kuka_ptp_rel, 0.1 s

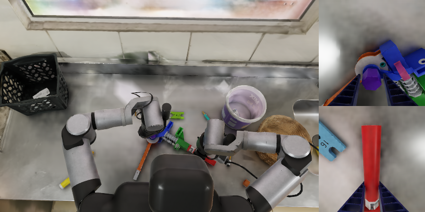R joints -84 -72 82 -131 99 -71 -68, 272 -163 27, -1 -1 -100, -86 50 0, 24. L joints -88 44 -70 -101 87 88 -14, 346 57 58, 4 3 -100, 44 -90 -1, 43. Camera 7 32 1181, 40 0 -92, 3 -100 1

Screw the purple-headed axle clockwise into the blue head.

R: GRIP(0.0)
L: PTP_REL {A1 0.47, A2 -0.21, A3 0.46, A4 -0.11, A5 -0.53, A6 0.52, A7 -5.99}
L: GRIP(44.3)
